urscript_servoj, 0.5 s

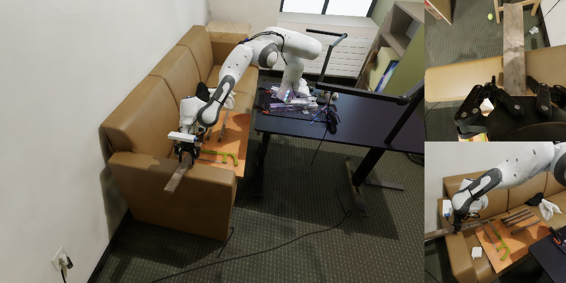R joints 47 70 5 -67 34 151 116, 487 645 270, -4 46 -89, 99 -12 -11, 72. Camera 151 1418 1197, 18 -71 -68, -97 -25 0
servoj([0.8233, 1.2220, 0.0800, -1.1637, 0.5918, 2.6346, 2.0327])
rq_move(48)

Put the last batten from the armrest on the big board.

servoj([0.8255, 1.2710, 0.0837, -1.0999, 0.5907, 2.6538, 2.0291])
rq_move(153)
